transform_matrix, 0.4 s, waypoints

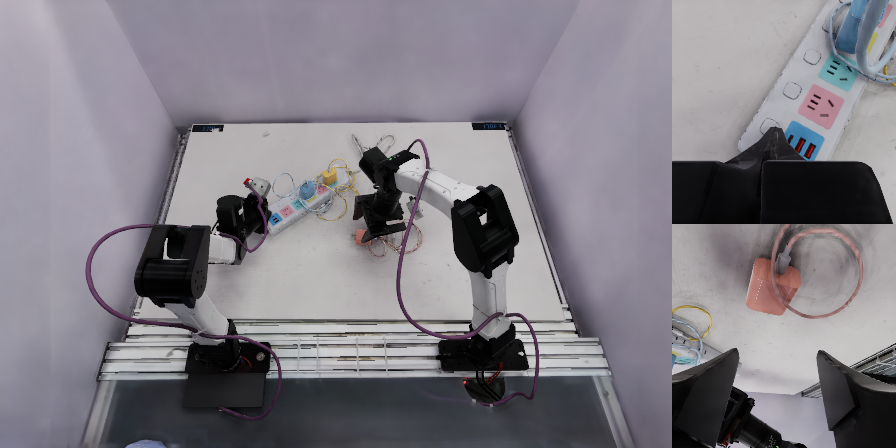R 320 -30 83, -4 17 -99, -97 -26 -1, 69. L 397 239 49, 84 -34 -43, -37 -93 0, 0. Camera -182 25 946, 51 2 -86, -1 -100 -2
right matrix: 0.257 -0.965 -0.039 0.320 -0.951 -0.260 0.166 -0.030 -0.170 -0.006 -0.985 0.083; gripper: 0.069
left matrix: 0.396 -0.371 0.840 0.397 -0.160 -0.928 -0.335 0.239 0.904 -0.001 -0.427 0.049; gripper: 0.000

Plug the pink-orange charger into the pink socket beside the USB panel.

right matrix: 0.125 -0.992 -0.035 0.327 -0.978 -0.129 0.164 -0.033 -0.167 0.013 -0.986 0.059; gripper: 0.080
left matrix: 0.495 -0.368 0.787 0.379 -0.172 -0.929 -0.327 0.239 0.852 0.026 -0.523 0.024
